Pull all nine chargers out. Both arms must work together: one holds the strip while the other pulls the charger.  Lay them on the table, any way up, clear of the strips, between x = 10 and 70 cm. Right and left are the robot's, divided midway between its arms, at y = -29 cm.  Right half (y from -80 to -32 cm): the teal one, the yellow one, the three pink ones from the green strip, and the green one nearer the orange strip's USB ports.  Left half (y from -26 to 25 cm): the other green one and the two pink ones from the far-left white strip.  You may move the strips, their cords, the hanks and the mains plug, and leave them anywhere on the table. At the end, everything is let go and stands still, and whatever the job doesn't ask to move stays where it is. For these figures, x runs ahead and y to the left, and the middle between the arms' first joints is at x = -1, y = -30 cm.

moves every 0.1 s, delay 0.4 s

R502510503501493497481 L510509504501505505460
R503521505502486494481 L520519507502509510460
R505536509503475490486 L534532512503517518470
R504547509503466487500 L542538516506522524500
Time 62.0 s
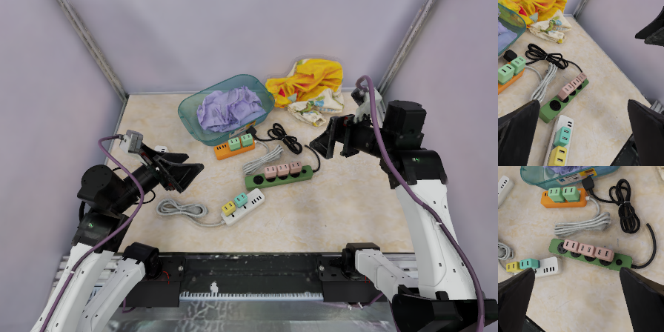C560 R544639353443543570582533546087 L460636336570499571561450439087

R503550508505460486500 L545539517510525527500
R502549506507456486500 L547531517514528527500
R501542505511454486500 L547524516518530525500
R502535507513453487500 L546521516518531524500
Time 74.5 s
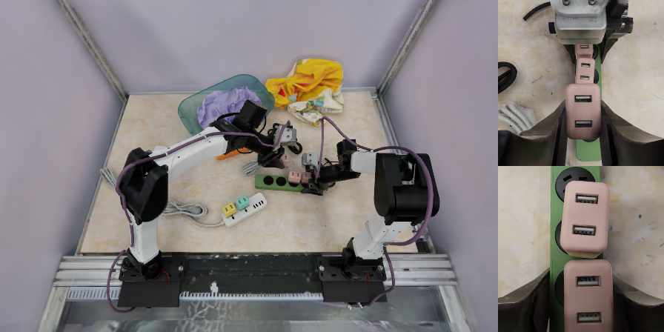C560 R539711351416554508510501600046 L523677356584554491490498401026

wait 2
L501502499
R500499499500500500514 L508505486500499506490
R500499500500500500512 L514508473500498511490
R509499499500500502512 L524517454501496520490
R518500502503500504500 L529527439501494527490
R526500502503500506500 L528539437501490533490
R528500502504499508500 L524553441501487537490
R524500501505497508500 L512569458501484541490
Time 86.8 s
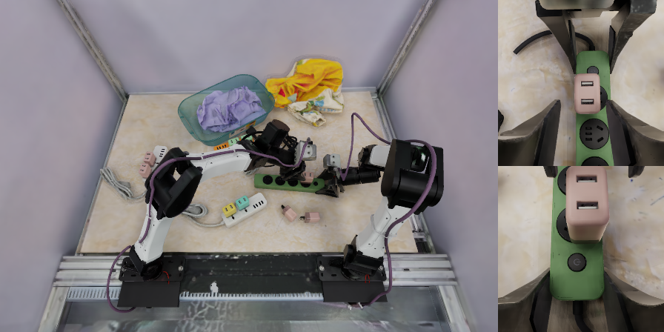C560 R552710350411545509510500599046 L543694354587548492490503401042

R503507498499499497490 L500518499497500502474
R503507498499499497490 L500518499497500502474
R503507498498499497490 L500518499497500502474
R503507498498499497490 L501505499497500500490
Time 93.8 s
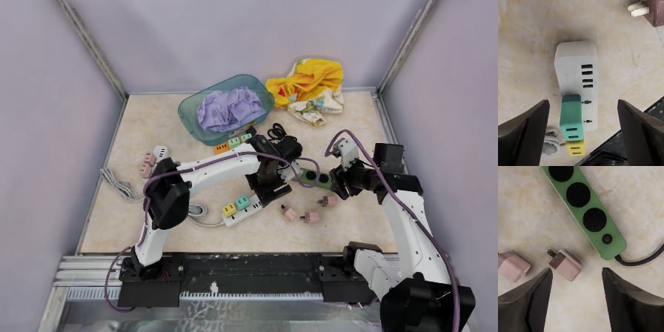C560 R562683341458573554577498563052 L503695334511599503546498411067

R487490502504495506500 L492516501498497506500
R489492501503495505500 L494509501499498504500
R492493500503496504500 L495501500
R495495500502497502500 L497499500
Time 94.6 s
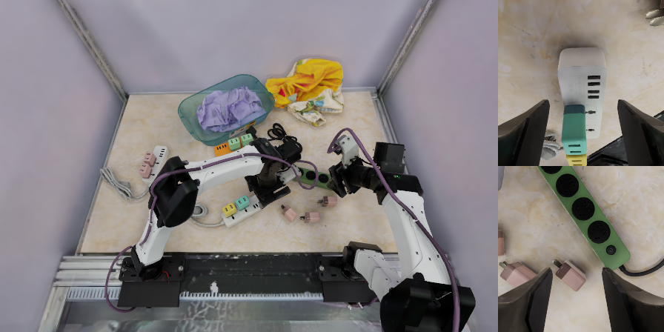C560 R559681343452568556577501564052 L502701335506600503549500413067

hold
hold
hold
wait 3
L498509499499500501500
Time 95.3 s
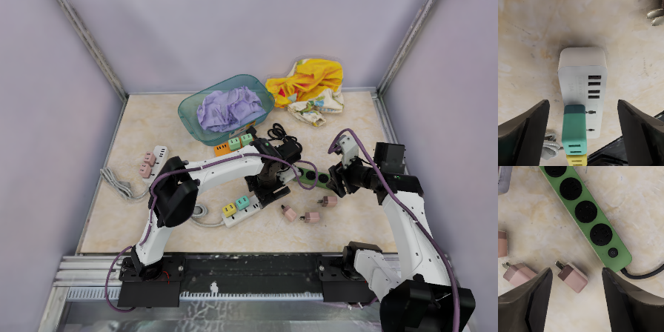C560 R558680343451567556576502565052 L502701335505600503549500413067

L497518498498499502500
L496530498498499503500
L497538499498498504500
L499536501498498503492
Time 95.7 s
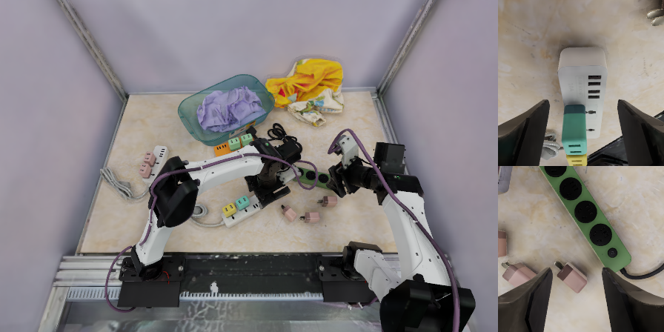C560 R558680343451567556576501565052 L501701335505600503549500413067

L500531501498498503492
L502520503500498501491
L503514504
L502511504501499499460
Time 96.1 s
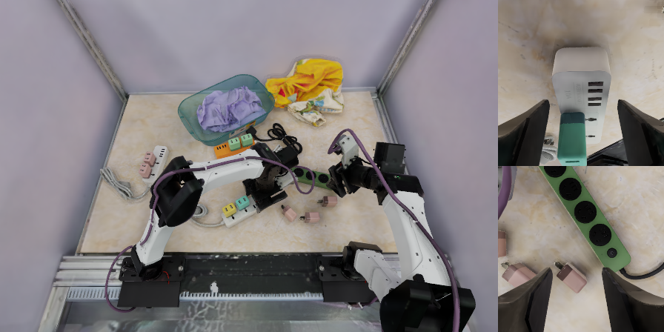C560 R559680343451567556576501565052 L499707333501600500549500413067

L501509503500499500460
L501508503500499500460
L500508502500499500460
L501508502500499500460
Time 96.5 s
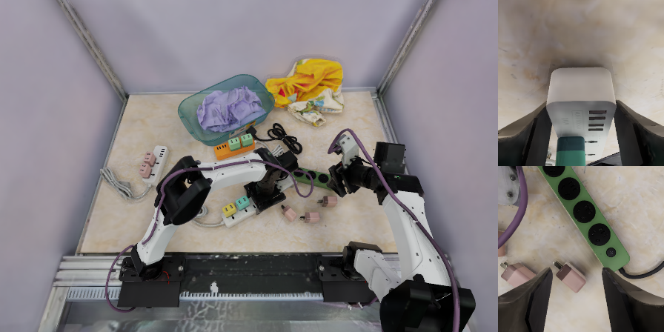C560 R559680343452567556576501565052 L499713333499600499550500413053

L499504503500495501490
L498501503499491501490
L496495505499482501490
L494489507500475500490
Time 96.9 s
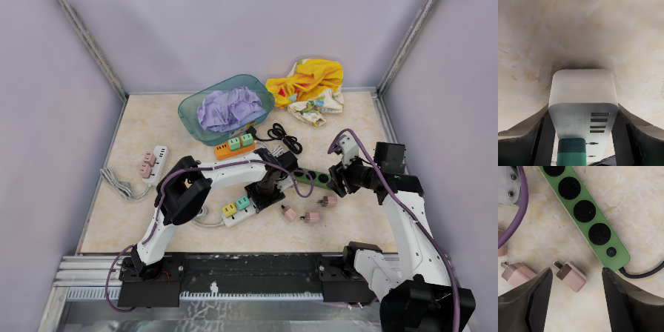C560 R559680343452567556576501565052 L499713333500600499550500413049

L492484509500466500490
L489479510500461500490
L485478512500458500490
L482478513500456500490
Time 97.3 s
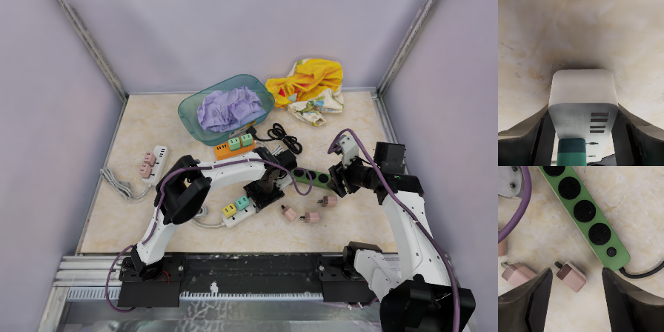C560 R559680343452567556576501565052 L498713334499600499554500416049

R486501495500499501500 L479479515501456499490
R472502490501498501500 L478480515501456499490
R451503482502496503500 L478480516502456499490
R439507477503498504500 L481481518503456498490
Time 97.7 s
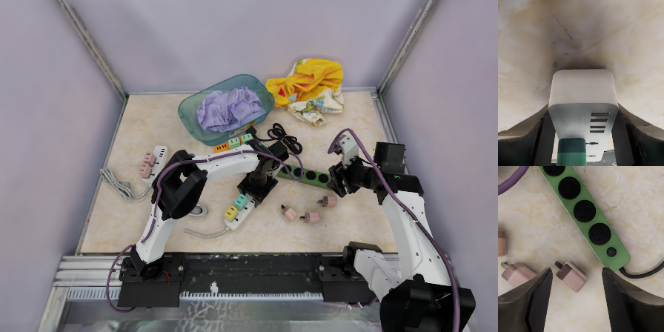C560 R559680343452567556576501565052 L495713338499600498582500443049

R434511475502500505500 L482483519503456498490
R434511478502503505500 L483483519503456498490
R435510483502506505500 L488486516504456498490
R436508487503508506500 L493489513504456498490
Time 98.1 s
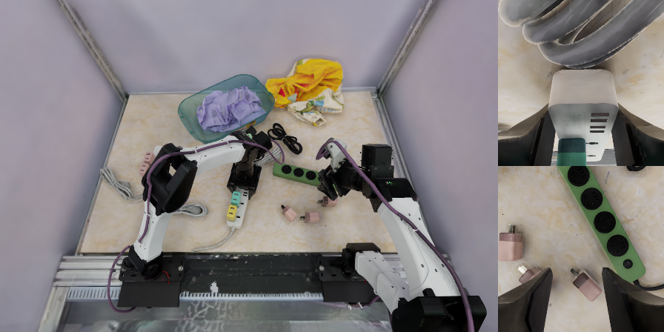C560 R548679339446566553570499572052 L486712343497600496598502483049

R437511498504509507500 L497492508504456498490
R439515507504510507500 L500494507503455498490
R454516518504510507500 L501497507503458499490
R466511523505509508500 L501499508503462499490
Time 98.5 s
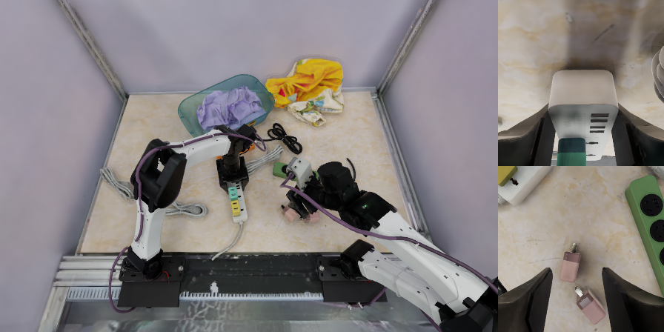C560 R524681326438564545558499581052 L480713348497600496597503525049

R480498521506508510500 L501500507503470500490
R489494516505506509500 L499501507503476500490
R496495510503505506500 L498500506503484501490
R499499507502504504500 L497500505502489501490
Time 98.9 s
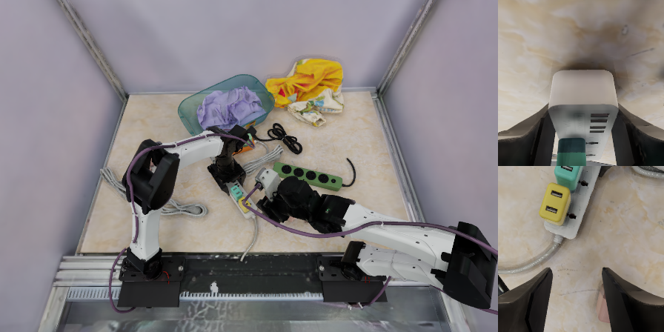C560 R506689324439565544558499581052 L479713349499600496580503559049

R501501505501504503500 L496500505502493502490
R502501505501504503500 L496500504502495502490
R502503504501504502500 L496500504502497502490
R503504502 L495500504502497502490
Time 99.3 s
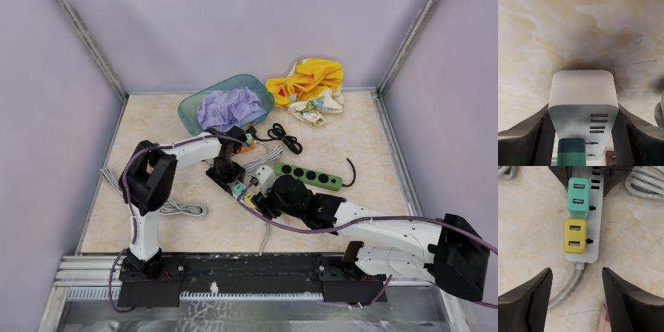C560 R502687328436560548560500580052 L480713350501600497567501574049

R502502501 L495500504502498502490
L496500503502498502490
L496500503
L496500503
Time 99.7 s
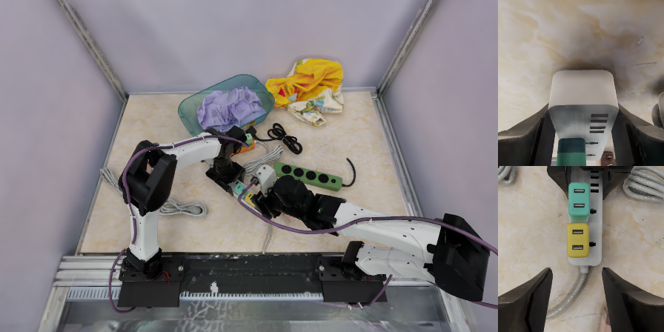C560 R502687328436558550562500579052 L480713350501600497564501577049

L496500503
L496500503
L497500502
L497500502
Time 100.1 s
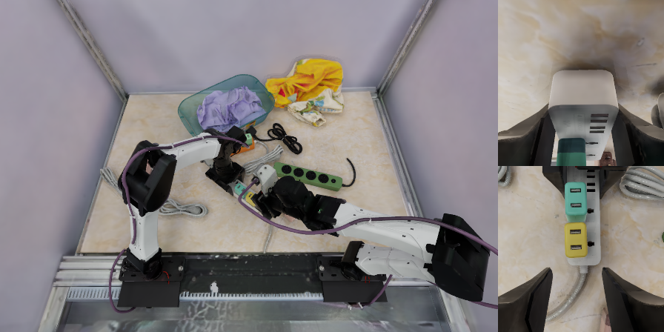C560 R502688329437558551563500577052 L480713350501600498563501577049

L498500502
L498500502
L498500501
L498500501
L498500501
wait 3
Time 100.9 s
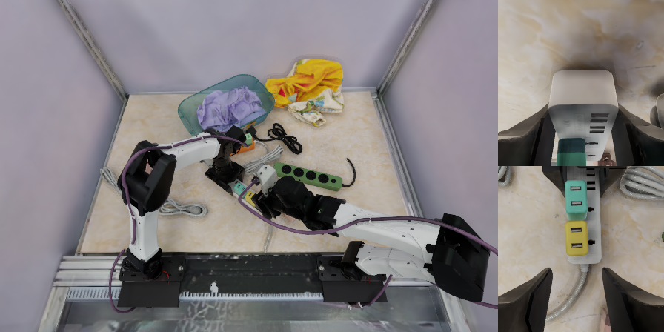C560 R502688329437558552563500577052 L480713350501600498563501578049

hold
hold
R494511505 L500500499
R487521510500498499500 L500500500500500500490
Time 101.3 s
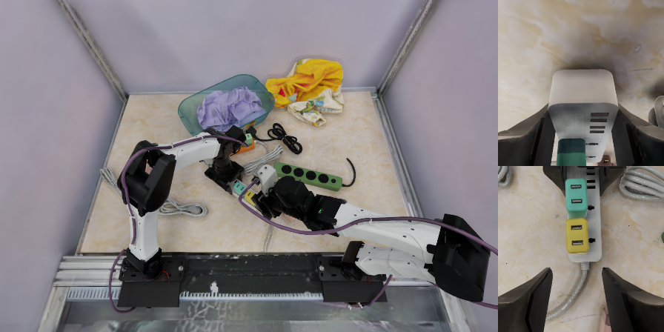C560 R502688329436557552563500577052 L479713351500600499562501578049

R479532516
R473537520500497500500
R472527519502496503493
R471515519503496505493
R476502514504496507487 L497507499500500503490
R481497510504497506491 L494513499499500506490
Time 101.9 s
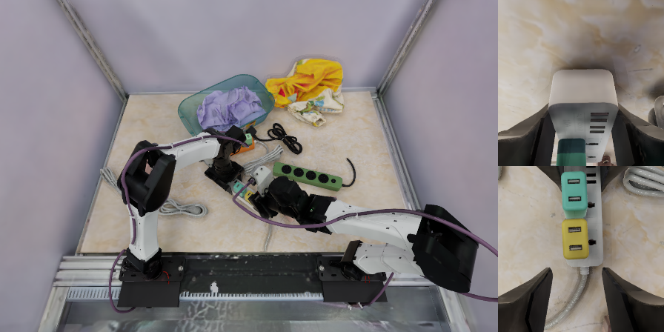C560 R501693330438560551564500577052 L479713351500600500562501578049

R487498506503497504460 L494513499499500506490
R490498504502498502463 L494513499499500506490
R492498504502498501474 L494513498499500506490
R493498503501498501475 L495513498499500505490
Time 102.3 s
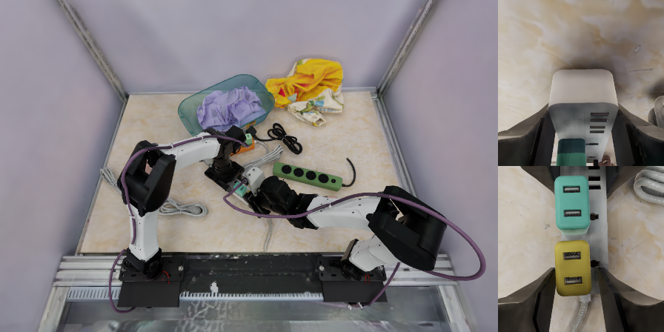C560 R495703335438560550563500578040 L479713351500600500562501578049

R494498504501499501475 L495513498499500505490
R491484506504499504490 L495513498499500505490
R488471507506498507490 L495513498499500505490
R486456509508499510490 L495513498499500505490
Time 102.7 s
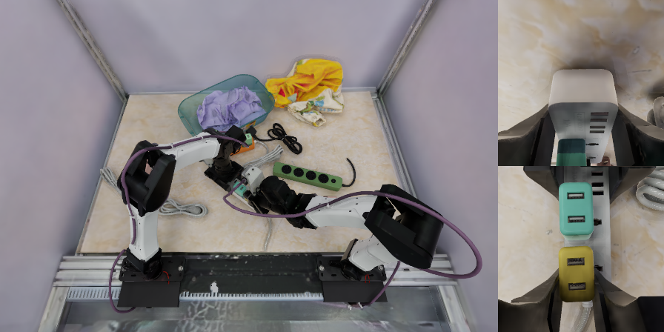C560 R494703335436559550562501578026 L479713351499600500562501578049

R484442511510499513490 L495513498499500505490
R483428512511499514490 L495512498499500505490
R482416513512499516490 L494513498499501505490
R481421514511500516490 L493514498498500505490
R487446508508500510490 L496512495496500503490
R502483497498499497490 L499506496497500500490
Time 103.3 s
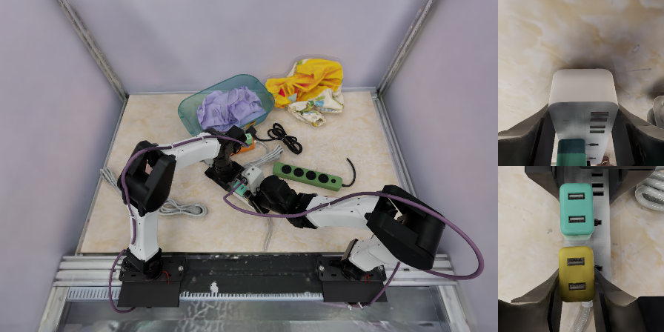C560 R494702335436559549562500579026 L479713351499600500562500578049

R512501490492499489490 L502499497497500497490
R510498491493499490490 L502499497497500497490
R506492494496499495490 L502500497497500497490
R504491496 L501500496497500497490
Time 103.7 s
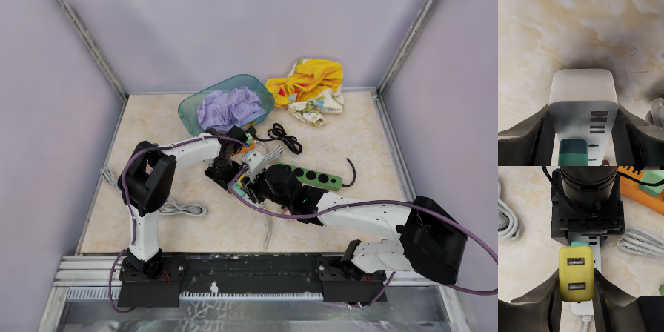C560 R489681339428543555562501579026 L479713352497600502562500578049

R502490497 L502500496497500497490
R499487499 L502500497497500497490
R498486500 L502500497497500497490
R497486501502500503490 L502500497497500497490
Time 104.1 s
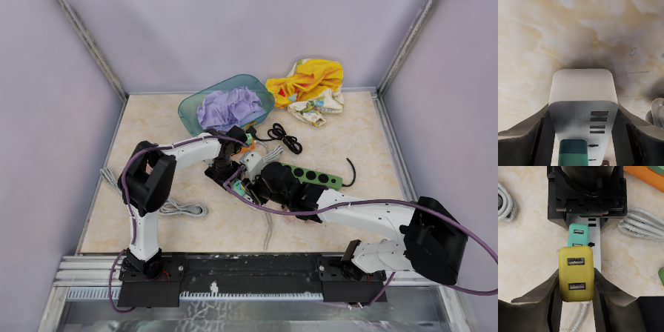C560 R492684337434554551561500579026 L479713352497600502562500578049

R497489501 L502500496497500497490
R498495500 L503500495497501497490
L505500494498501497490
L505500494498501497490
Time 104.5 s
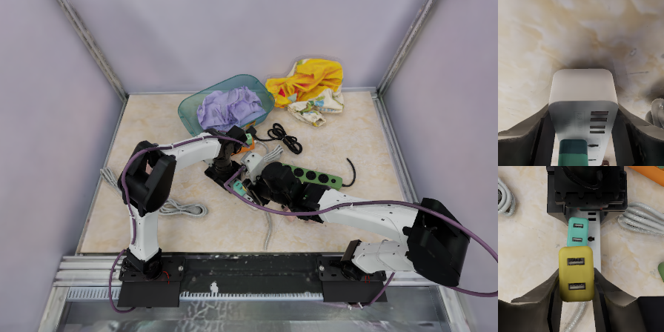C560 R493683337434555551561500579026 L478713352497600502562500579049

L504500495498501498490
L504500495498501498490
L504500495498501498490
R511501493499500499490 L502500497499501499490
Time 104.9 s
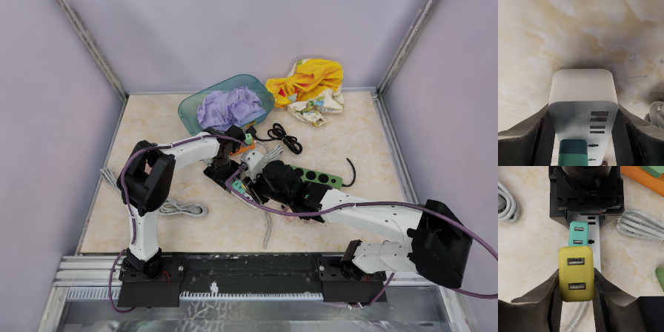C560 R493681337433553552561500579026 L478713352497600502561500579049

R523500487498500498490 L499500500500500500490
R547507487492502491490
R567520489486504484490
R583539495478506475490
R589550496473506470490
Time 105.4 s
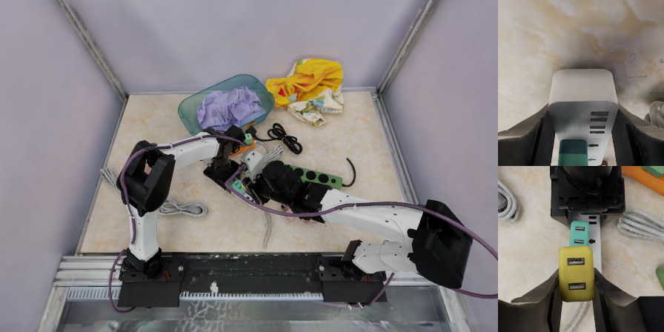C560 R493680336433553552561501579026 L478713352498600502561500579049

R586551492470503469490
R580545490470501470490
R565548487470500471490
R552552483470500472490
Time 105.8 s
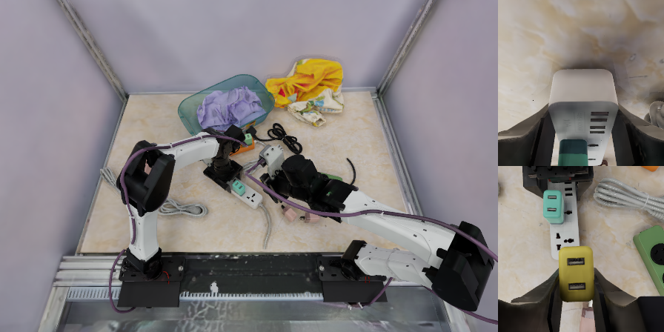C560 R510680337442563551567501574026 L478713352498600502561500579049

R534548482473499476490
R524542485478500479490
R518530490486501486490
R515522493492501491490
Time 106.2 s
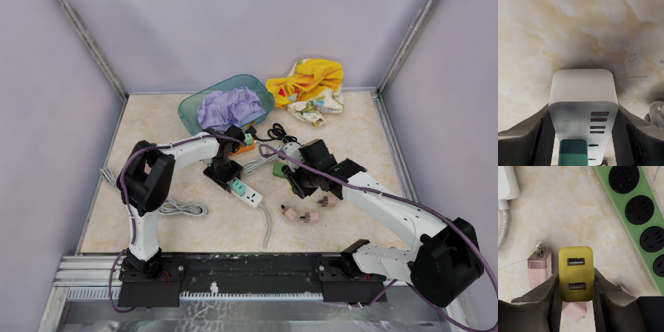C560 R533692339466587536573501568026 L478713352498600502561500579049

R513517493496501494490
R511517493496501495490
R511518492496500495490
R512520490495501495490
